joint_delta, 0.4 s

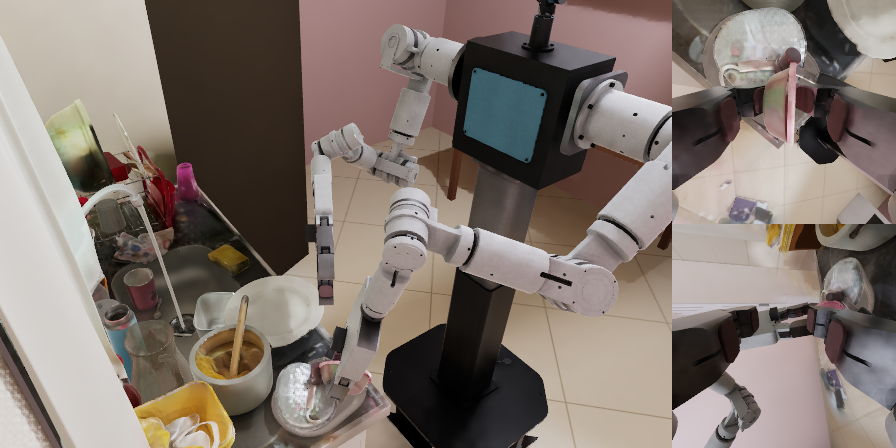R joints 114 -95 66 100 43 -57 -121, 602 31 227, 50 83 -25, -15 -20 -97, 86. L joints -142 -93 131 -66 -44 92 0, 643 129 64, 6 -33 -94, -71 -68 18, 20. Torso joints 349. Base. Camera 1033 711 945, -46 -68 -56, -83 56 0

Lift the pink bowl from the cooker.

R500500500500500500500499 L474515478473471552489503 B500500500
